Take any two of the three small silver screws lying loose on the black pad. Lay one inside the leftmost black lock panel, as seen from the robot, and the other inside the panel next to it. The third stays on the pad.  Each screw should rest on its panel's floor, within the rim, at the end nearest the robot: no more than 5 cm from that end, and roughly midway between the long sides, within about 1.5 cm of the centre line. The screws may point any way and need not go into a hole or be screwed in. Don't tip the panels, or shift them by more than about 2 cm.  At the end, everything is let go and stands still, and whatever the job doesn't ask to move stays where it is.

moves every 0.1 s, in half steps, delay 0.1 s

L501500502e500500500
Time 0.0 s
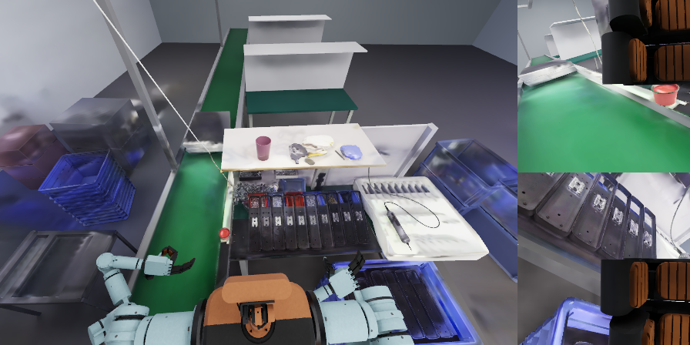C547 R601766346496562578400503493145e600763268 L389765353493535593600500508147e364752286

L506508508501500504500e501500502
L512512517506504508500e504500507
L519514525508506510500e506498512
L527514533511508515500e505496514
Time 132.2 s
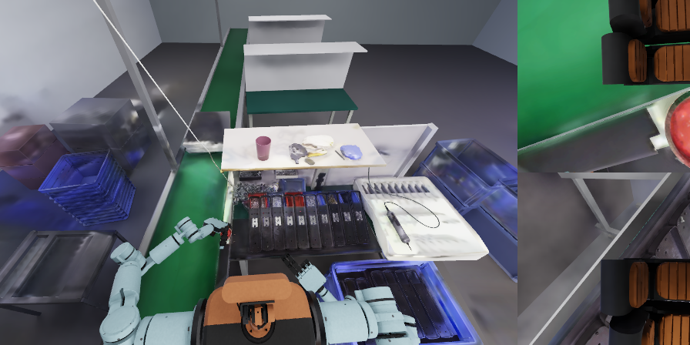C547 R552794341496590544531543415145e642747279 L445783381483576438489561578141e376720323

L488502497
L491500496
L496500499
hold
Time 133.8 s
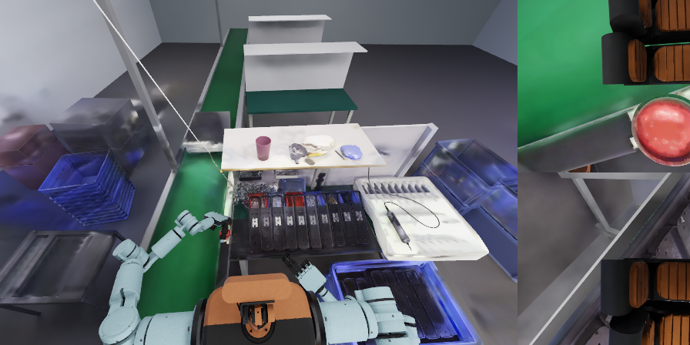C547 R552794341496590544531543415145e642747279 L445778388483576437488561578140e380717326

L500472502
L501472502
L501482502
L500494502
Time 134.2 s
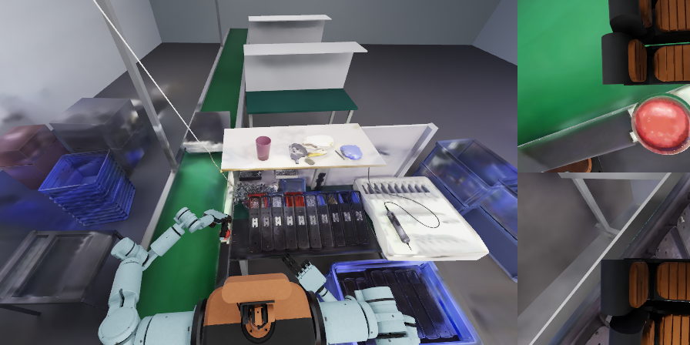C547 R552794341496590544531543415145e642747279 L446772388483576438488561578140e380714327

hold
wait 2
L510494494498496500500
L519488490498494501500
L523484491500496502500
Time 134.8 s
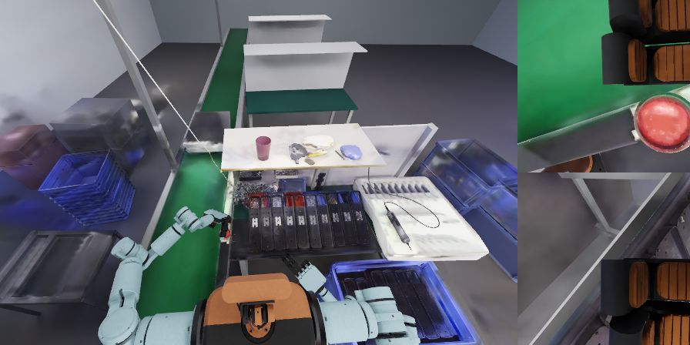C547 R552794341496590544531543415145e642747279 L447771387485575436486562577140e381714328

L523484489500496500500
L521486489500496500500e520514503
L519486488500496502500e524518502
L518490492
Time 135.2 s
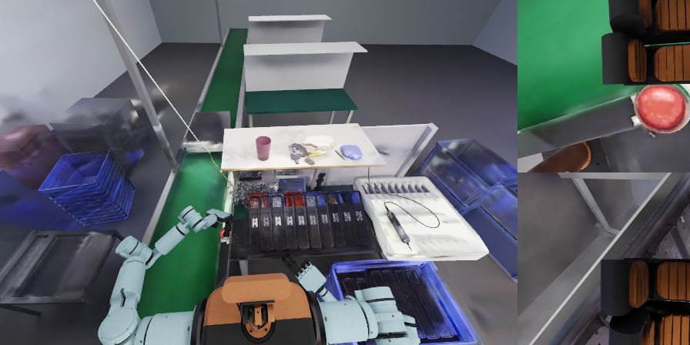C547 R552794341496590544531543415145e642747279 L452767385486575436482562576140e385714329

L518498492500496500500
L523500489500494500500
L526500486500494502500
L524502487e531526497
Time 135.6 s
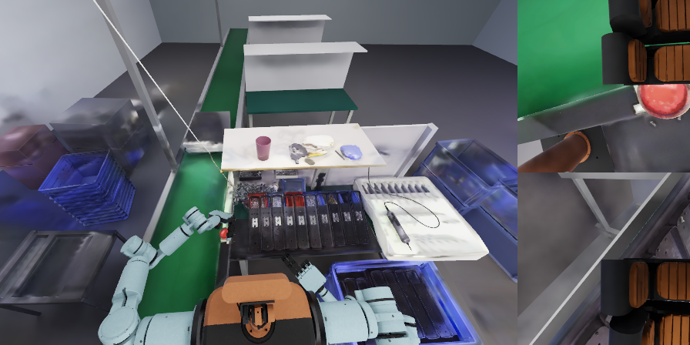C547 R552794341496590544531543415145e642747279 L456767383490575435479563575140e390716330

L526502487500496500500e532532493
L528504484498492500500
L519502488
L519506490500496500500
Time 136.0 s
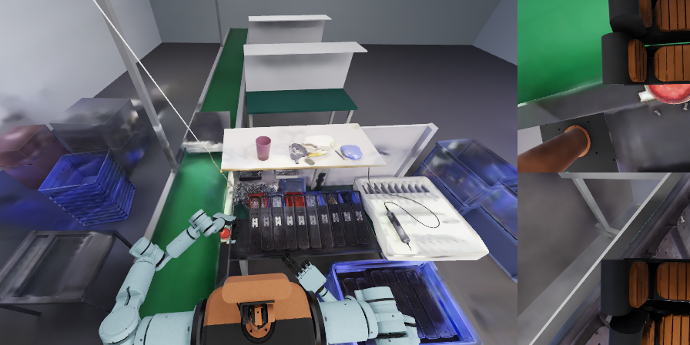C547 R552794341496590544531543415145e642747279 L462767380491575434476563574140e396720329

L521512489e529526492
L521514489500496502500e531530489
L524514487498494500500
L522514487500494500500
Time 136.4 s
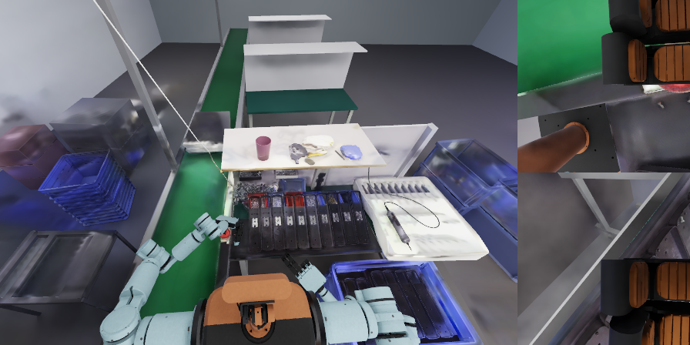C547 R552794341496590544531543415145e642747279 L466769378493575434473562573140e401723328

L521514489500494502500
L519512490
L514514491500498500500e519520488
L514518491500496500500e522524487
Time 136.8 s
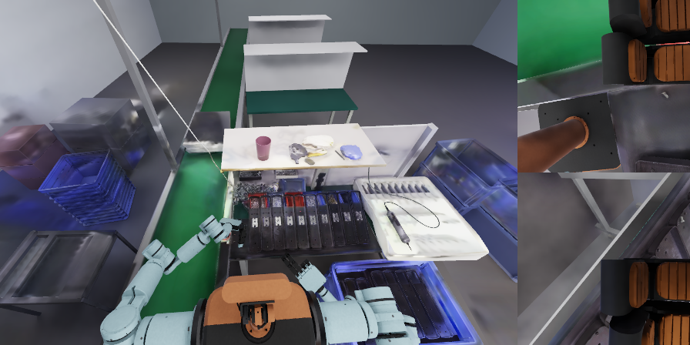C547 R552794341496590544531543415145e642747279 L469773376495575434469562572140e406725327

L515522489
L514518493498498500500
L512516494
L510512494500496500500
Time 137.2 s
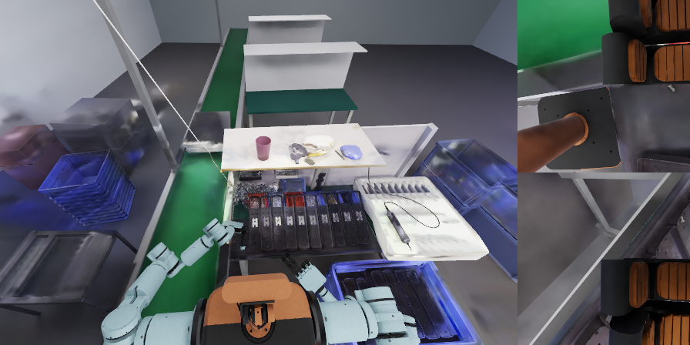C547 R552794341496590544531543415145e642747279 L472776375497574433468563571140e409728325

L510512494
L510512494
L507510496500498502500
L505508495
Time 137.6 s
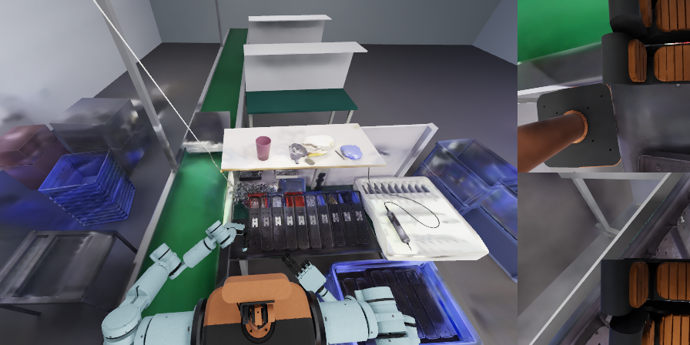C547 R552794341496590544531543415145e642747279 L474779374498574433466563570140e411729324

L501508496
L497508497
L496508499
L496506499
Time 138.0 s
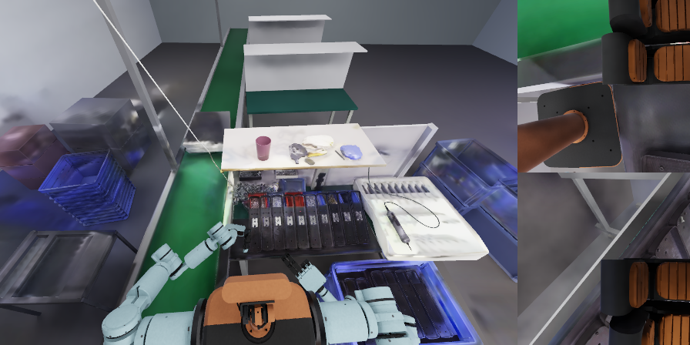C547 R552794341496590544531543415145e642747279 L475780373498574433466563570140e412730324

L496506499
L496506499
L496506499
L499504498
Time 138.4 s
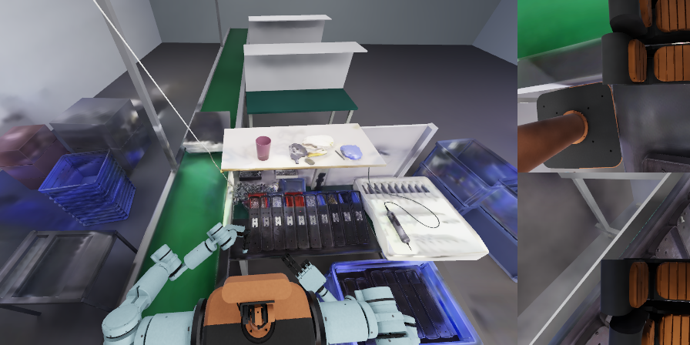C547 R552794341496590544531543415145e642747279 L474781372498574433466563570140e411730323

L499504498
L498504500
L496504499
L496504499
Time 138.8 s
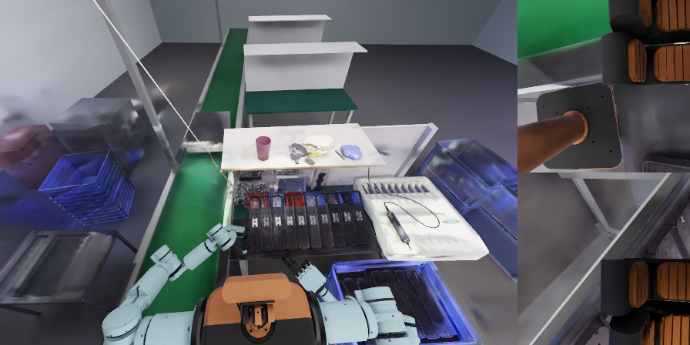C547 R552794341496590544531543415145e642747279 L474782372498574433466563570140e410731323

L498504500
L498504500
L498504500
L498504500
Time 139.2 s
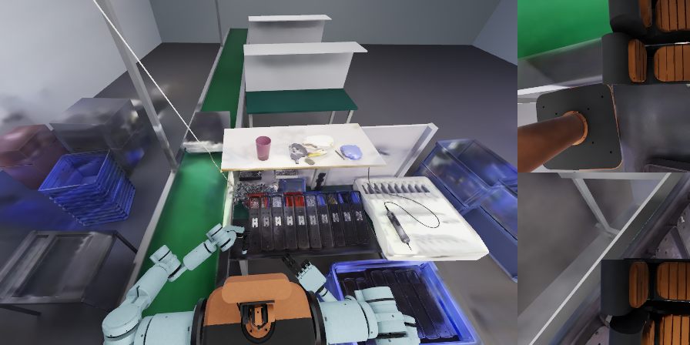C547 R552794341496590544531543415145e642747279 L473783372498574433466563570140e410731323

L496504499
L496502499
L500502500
hold
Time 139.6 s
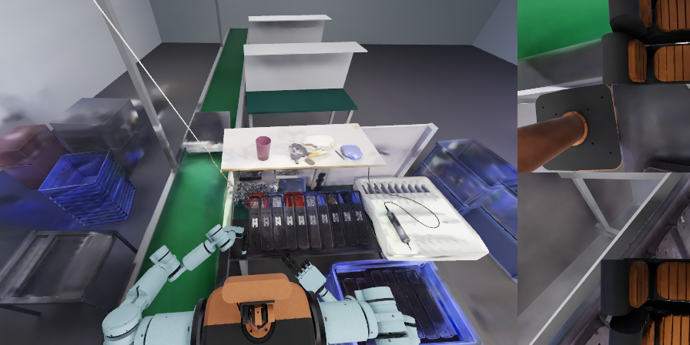C547 R552794341496590544531543415145e642747279 L473783372498574433466563570140e409732323

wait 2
L496504499
L492506498
L490508498
L490508498
L492508498
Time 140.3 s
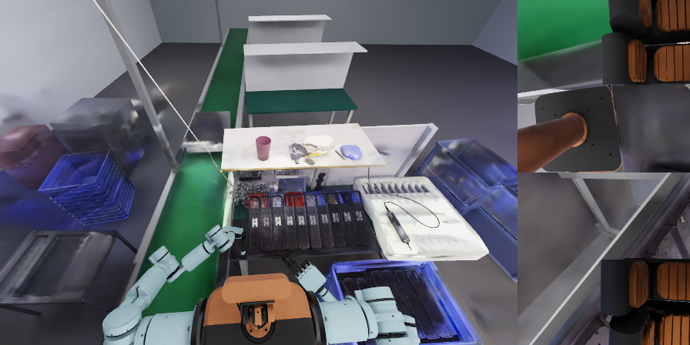C547 R552794341496590544531543415145e642747279 L471785372498574433466562570140e408733322

L494506499
L496504499
L496504499
L494506499
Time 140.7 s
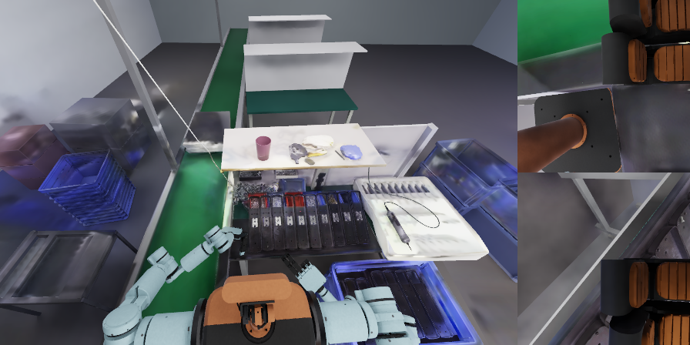C547 R552794341496590544531543415145e642747279 L470786371498574433466562570140e406733322

L494506499
L496504499
L498502500
L498504500
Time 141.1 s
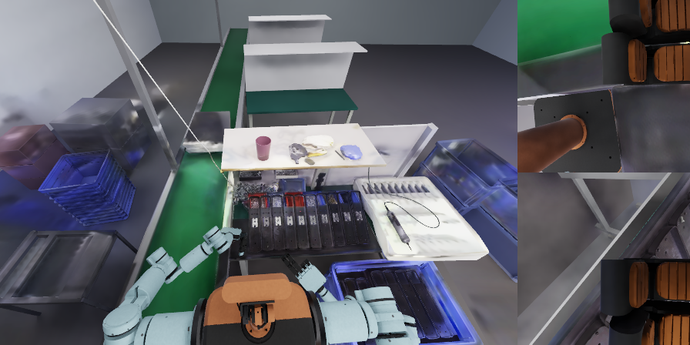C547 R552794341496590544531543415145e642747279 L469787371498574433466562570140e406734322

L496504499
L496504499
L496504499
hold
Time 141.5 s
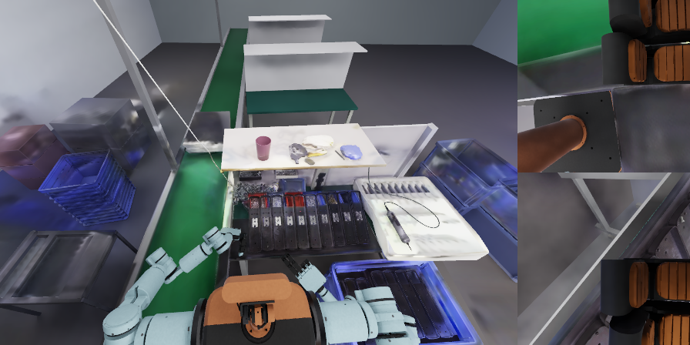C547 R552794341496590544531543415145e642747279 L468788371498574433466562570140e405734321

L498502500
L498502500
L496504499
L496504499
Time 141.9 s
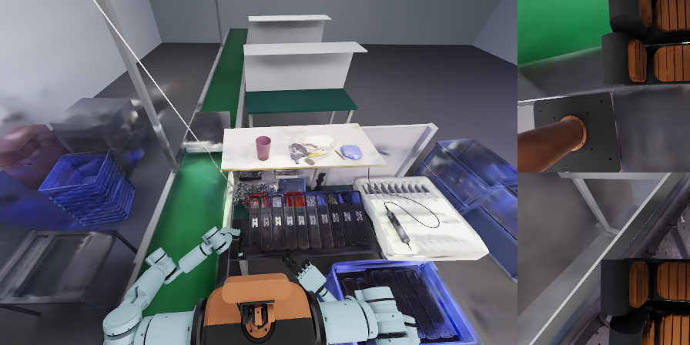C547 R552794341496590544531543415145e642747279 L467788371498574433466562570140e404734321

hold
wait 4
L500502498
L500504500
hold
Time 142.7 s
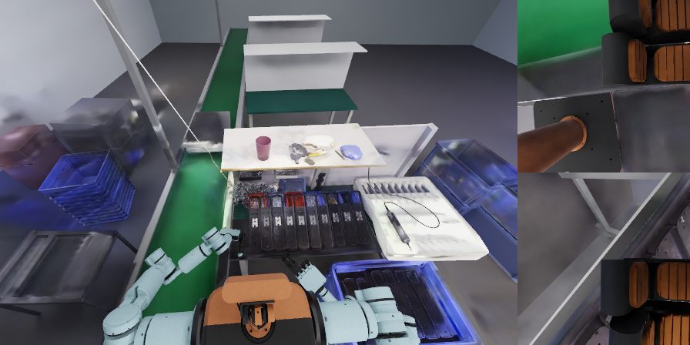C547 R552794341496590544531543415145e642747279 L467789371498574433466563570140e404735321

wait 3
L500502498
L500504498
hold
hold
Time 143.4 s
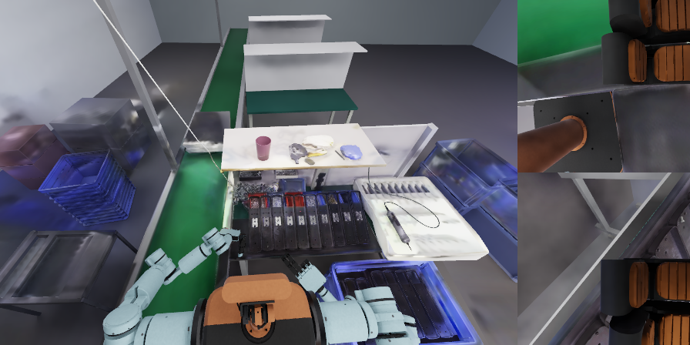C547 R552794341496590544531543415145e642747279 L468789371498574433467563570140e404735321

hold
hold
L500502502
L500504500
L500504500
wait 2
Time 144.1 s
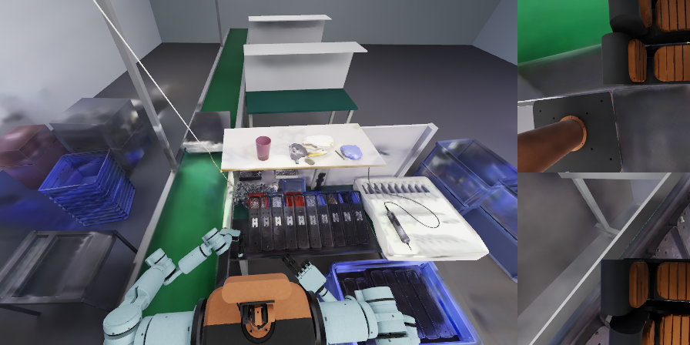C547 R552794341496590544531543415145e642747279 L467790371498574433467563570140e403735321

hold
L497498495499500496500
L494496490499500494500
L493498486
L496500483
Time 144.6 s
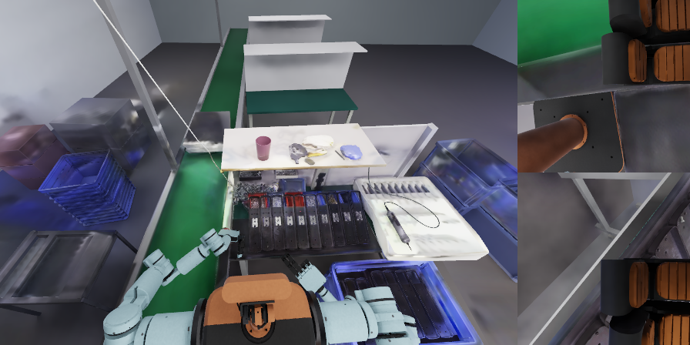C547 R552794341496590544531543415145e642747279 L466789369500574433468563570141e401736320

L502500482
L507502479
L509500478
L511500480
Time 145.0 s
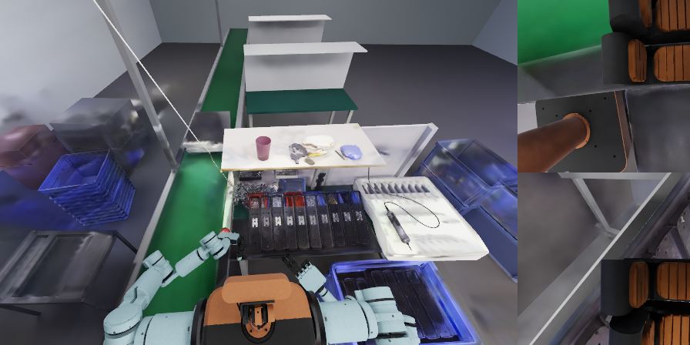C547 R552794341496590544531543415145e642747279 L467790365500574433467563570141e401737319

L507500479500504500500
L505500477500506500500
L495500478500516500500
L485500478500526500500
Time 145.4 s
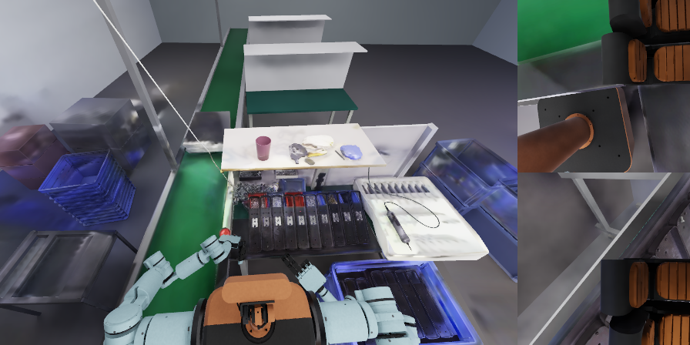C547 R552794341496590544531543415145e642747279 L468790359495574433473564572141e399738318

L485502486500520500500
L486500489500520500500
L481500483500526500500
L484500488500520500500
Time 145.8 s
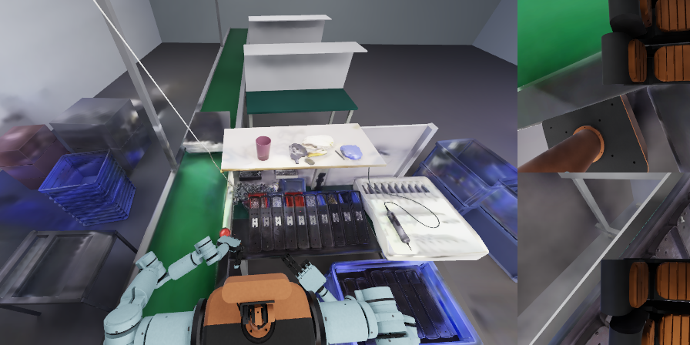C547 R552794341496590544531543415145e642747279 L465790356482574435487564576141e391737318

L484500490500518500500
L482502488500522500500
L482500490500520500500
L482500490500518500500
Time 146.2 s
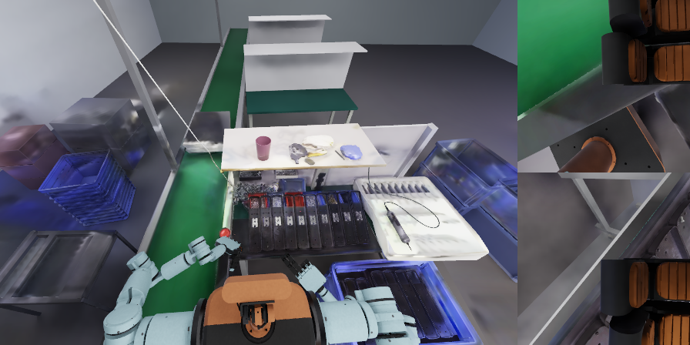C547 R552794341496590544531543415145e642747279 L461790353472574439499564577141e384734318

L485500494500516500500e467470509
L487500495500516500500e470464514
L486498499502514500500
L490500500500508500500
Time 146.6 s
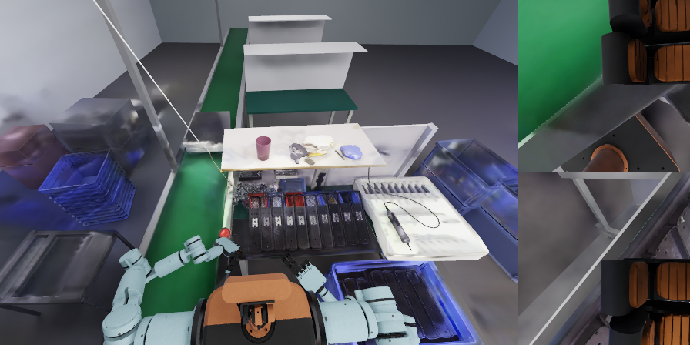C547 R552794341496590544531543415145e642747279 L459790351465574443509563577141e378730319

L498498501
L503494505e498474516
L505484505e499466520
L502474509
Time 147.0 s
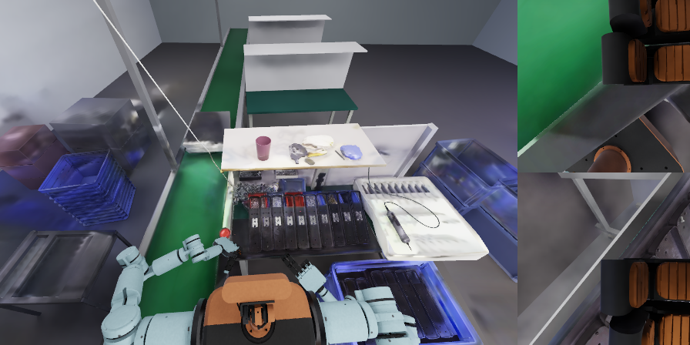C547 R552794341496590544531543415145e642747279 L458789352464574443509564576140e377726320

L506472508
L503482505
L501492502
hold
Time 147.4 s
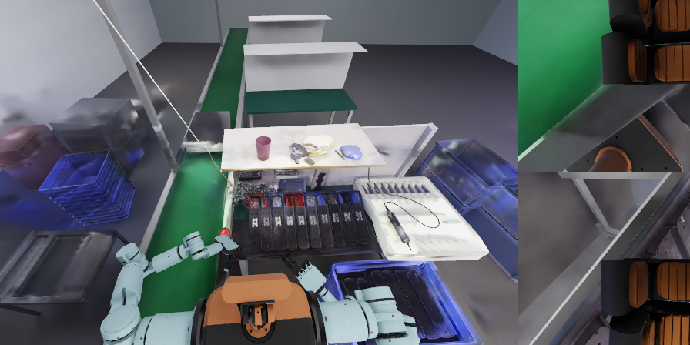C547 R552794341496590544531543415145e642747279 L458785353464573442509564576140e377724322

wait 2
L501490506508496500505
L499480514518492500505
L498478516520492503500
L500488508512496503500
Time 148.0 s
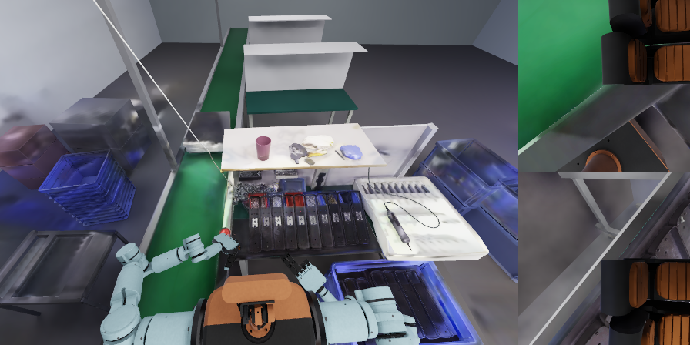C547 R552794341496590544531543415145e642747279 L458782355466579448504556583142e378724322

L502488511514494501500e506520491
L500484518522490501500e511528488
L502490511516492500500
L501492513520492501500
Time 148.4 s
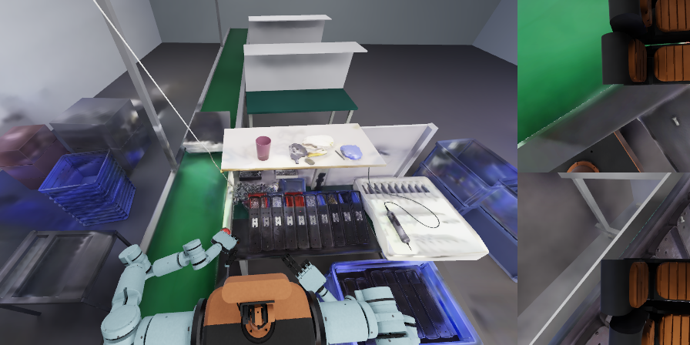C547 R552794341496590544531543415145e642747279 L458779358468584456500546589142e379727321

L499488520528488502500
L502494509514494501500
L502496509516494502500
L499494520526486502500
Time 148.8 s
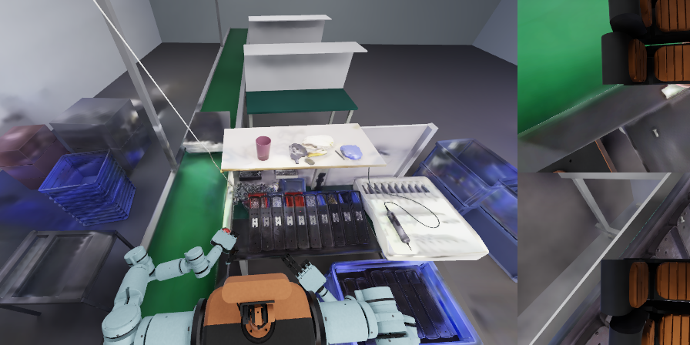C547 R552794341496590544531543415145e642747279 L457777363470590470491529595142e383731319

L501494523529486501500
L501498521528488502500
L499504520530488503500
L501506521528486502500
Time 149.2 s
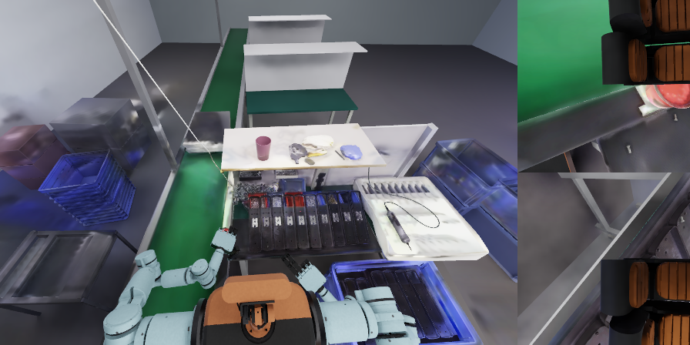C547 R552794341496590544531543415145e642747279 L457776368471595489481506598143e389738316

L501506521528486502500
L502510519528488502500
L500514518528488502500
L500516516526488502500
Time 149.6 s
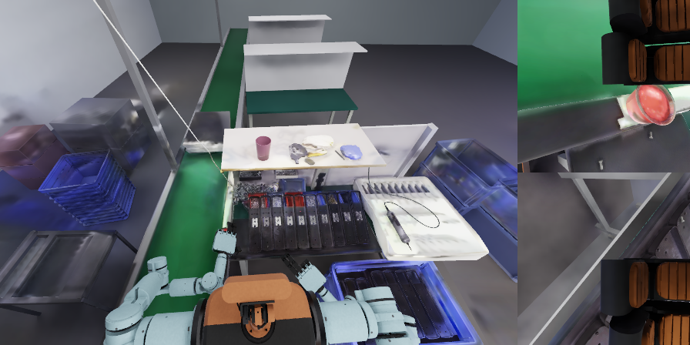C547 R552794341496590544531543415145e642747279 L457777373470595507471484594143e395744311

L500512510516492504500
L502510509514494503500
L501512513516492502500
L500514510514492501500
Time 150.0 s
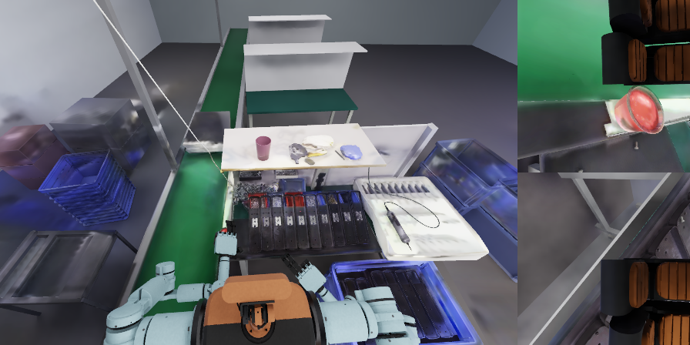C547 R552794341496590544531543415145e642747279 L457779376468593516466473590143e401748307

L500510508512494501500
L501510506510496502500
L501510506508496502500
L499512506508496502500
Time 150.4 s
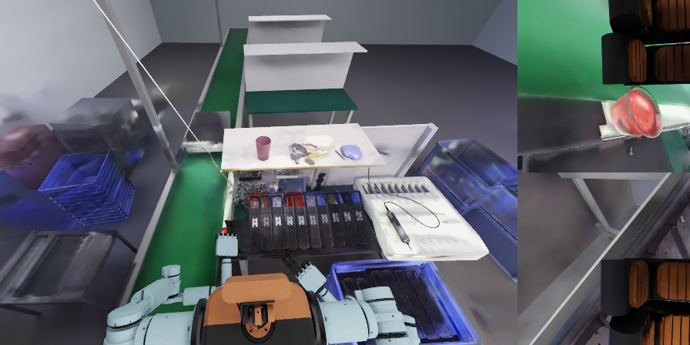C547 R552794341496590544531543415145e642747279 L457782378467591524462464585143e406750305

L499510504508496500500
L501508504506496501500
L501508504506498501500
L499506504506498499500
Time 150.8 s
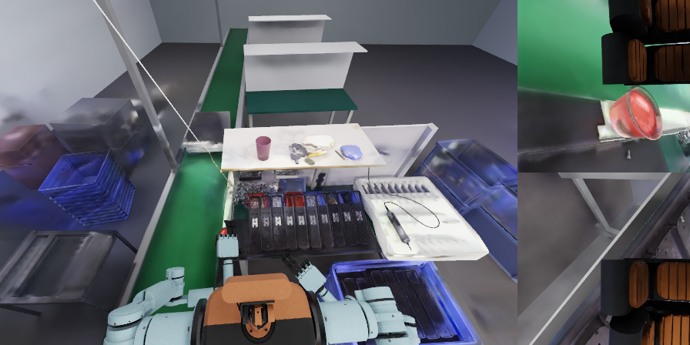C547 R552794341496590544531543415145e642747279 L457784379466590528460459582143e410751303

L500506502
L501506502504498501500
L501506504
L500504502
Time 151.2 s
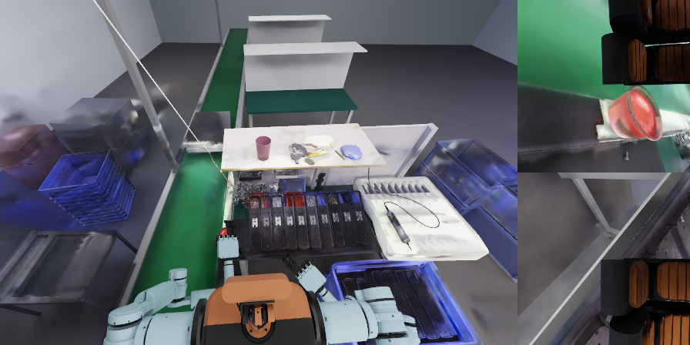C547 R552794341496590544531543415145e642747279 L457785380465589530459457580143e413751302

L500504500
L500506500
L500506500
L500504500
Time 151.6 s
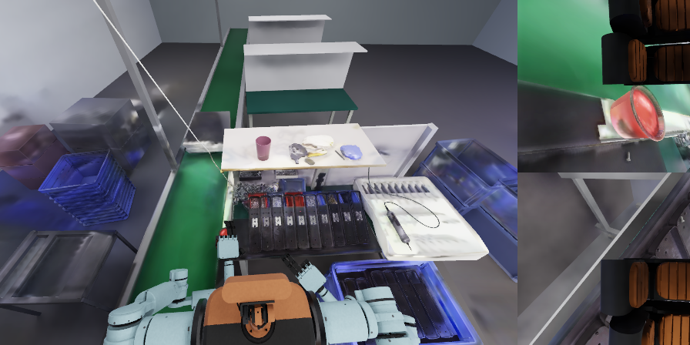C547 R552794341496590544531543415145e642747279 L457786380465589530458457580143e414751301

L500504500
L500504500
L500504500
L500506500
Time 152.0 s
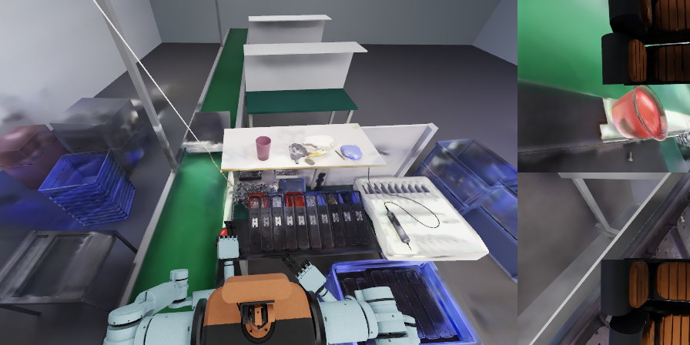C547 R552794341496590544531543415145e642747279 L457787380465589530458457580143e414751301

L500506500
hold
hold
hold
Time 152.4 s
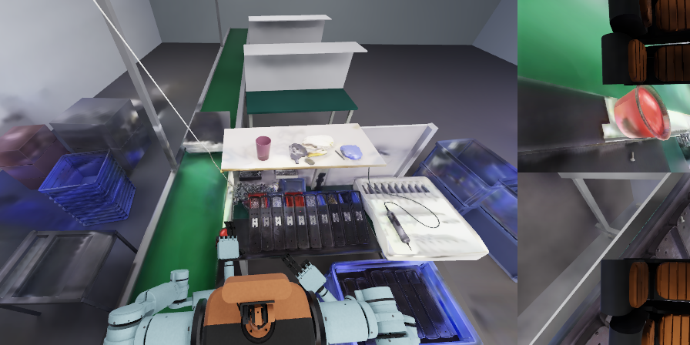C547 R552794341496590544531543415145e642747279 L457788380465589530459457580143e415751301

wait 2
L500504500
L498506501
L495506503
L497506503
L498506501
